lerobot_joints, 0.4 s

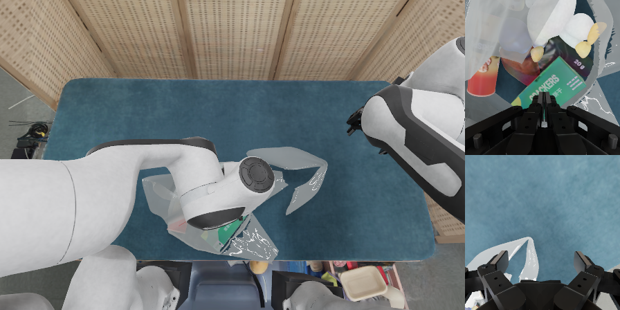R joints 10 -16 -18 -140 -6 124 -18, 440 -324 271, 0 0 -100, -52 -85 0, 85. L joints 87 21 -126 -160 29 133 -120, 242 34 134, -8 17 -98, 16 -97 -18, 2. Camera 139 16 881, 35 2 -94, 8 -100 1
{"right_j1.pos": 9.5, "right_j2.pos": -16.1, "right_j3.pos": -18.2, "right_j4.pos": -140.2, "right_j5.pos": -6.0, "right_j6.pos": 124.5, "right_j7.pos": -18.4, "right_grip.pos": 100, "left_j1.pos": 86.8, "left_j2.pos": 20.9, "left_j3.pos": -126.2, "left_j4.pos": -159.8, "left_j5.pos": 28.6, "left_j6.pos": 132.6, "left_j7.pos": -119.5, "left_grip.pos": 2}

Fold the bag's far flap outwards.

{"right_j1.pos": 9.5, "right_j2.pos": -16.1, "right_j3.pos": -18.2, "right_j4.pos": -140.2, "right_j5.pos": -6.0, "right_j6.pos": 124.5, "right_j7.pos": -18.4, "right_grip.pos": 100, "left_j1.pos": 96.7, "left_j2.pos": 30.6, "left_j3.pos": -125.0, "left_j4.pos": -153.5, "left_j5.pos": 34.7, "left_j6.pos": 123.8, "left_j7.pos": -109.9, "left_grip.pos": 0}
